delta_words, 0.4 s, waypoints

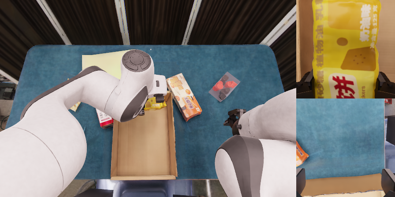R 254 565 64, 1 100 -2, -7 -2 -100, 85. L -23 700 221, 0 100 -1, 6 -1 -100, 55. Camera 876, 1 94 33, 100 -1 0

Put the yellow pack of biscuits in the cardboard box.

L right 10 down 2 near 10 cw 1 close 1
